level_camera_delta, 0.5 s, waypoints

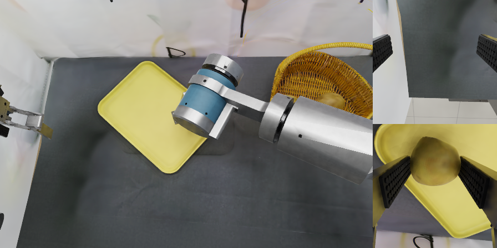R -49 717 257, -19 97 16, -94 -13 -32, 53. L -399 582 180, -2 100 -2, 100 2 -6, 91. Camera 768, -9 95 31, 100 9 0

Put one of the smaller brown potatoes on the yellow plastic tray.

R500512500500500500459 L500500500
